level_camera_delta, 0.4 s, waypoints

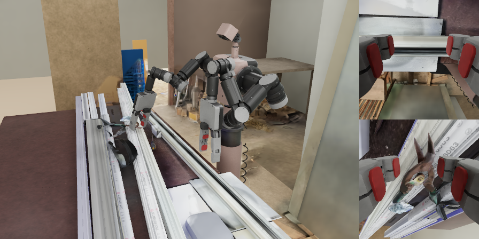R -280 789 2020, -29 94 19, -69 -7 -72, 78. L 139 684 1385, -1 100 0, -36 0 93, 106. Camera 866, 0 34 94, 100 0 0

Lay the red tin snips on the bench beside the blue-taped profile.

R493500507505500503522 L500500500500500500500
